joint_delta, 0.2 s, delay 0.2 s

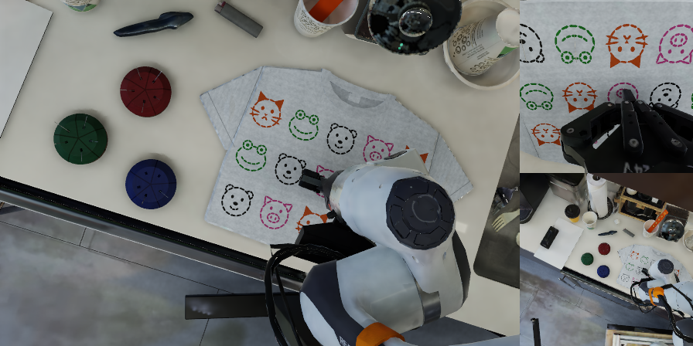R joints 5 14 2 -152 -11 169 37, 424 68 199, 5 -2 -100, 34 94 0, 2. Camera 439 300 1010, 1 -15 -99, 1 -99 15

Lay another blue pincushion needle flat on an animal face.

R494498502495502503490498
